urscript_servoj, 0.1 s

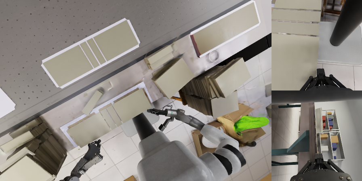R joints -44 32 -22 -91 -96 -13 -54, 155 -79 2, 60 80 0, 0 0 100, 0. L joints -71 112 122 -117 -22 -16 -42, 148 305 22, 11 -63 -77, -98 -17 0, 0. Camera 522 8 810, -23 -9 -97, -44 -88 19
servoj([-0.7688, 0.5671, -0.3777, -1.5871, -1.6797, -0.2206, -0.9381]) # right
rq_move(255) # right
servoj([-1.2464, 1.9490, 2.1316, -2.0359, -0.3889, -0.2711, -0.7402]) # left
rq_move(255) # left

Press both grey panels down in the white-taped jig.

servoj([-0.7640, 0.5671, -0.3746, -1.5873, -1.6768, -0.2253, -0.9377]) # right
servoj([-1.2304, 1.9874, 2.1315, -2.0424, -0.3783, -0.2998, -0.7371]) # left
